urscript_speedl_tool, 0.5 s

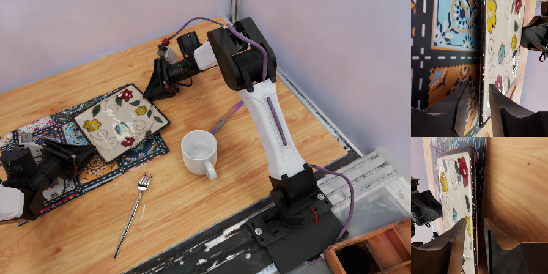R -199 695 630, -92 39 -8, 36 89 29, 25. L -342 695 434, 24 41 88, 35 -88 31, 25. Camera 721, -3 83 56, 100 4 0

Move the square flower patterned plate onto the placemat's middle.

speedl(in_tool([-0.007, -0.004, 0.009, 0.00, 0.00, -0.01]), a=5) # right
rq_move(211) # right
speedl(in_tool([-0.015, 0.012, 0.022, 0.00, 0.00, 0.00]), a=5) # left
rq_move(181) # left
